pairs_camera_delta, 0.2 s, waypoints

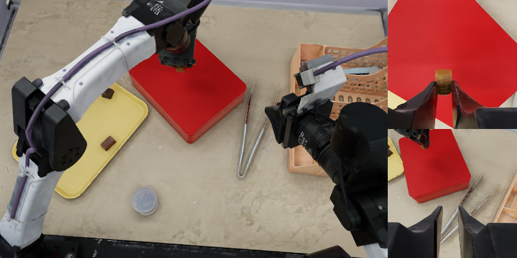R 148 -40 608, -39 -66 65, 92 -35 20, 18. L -31 -160 799, 9 -10 99, 99 13 -8, 19. Camera 808, 1 -39 -92

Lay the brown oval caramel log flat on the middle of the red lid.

R: position x=+0 y=+0 z=+0 grip=+1 | L: position x=+10 y=+9 z=+15 rotation rx=-2.0 ry=+0.6 rz=+3.4 grip=-16
